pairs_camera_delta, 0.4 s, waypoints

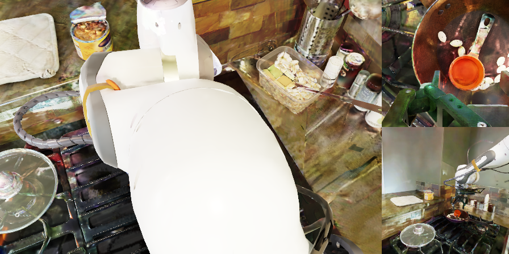R -35 13 811, 1 56 83, -95 -25 18, 78. Camera 815, 0 -55 -83

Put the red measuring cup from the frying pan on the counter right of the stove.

position x=+0 y=-6 z=+2 rotation rx=+0.1 ry=+0.2 rz=+0.9 grip=+1
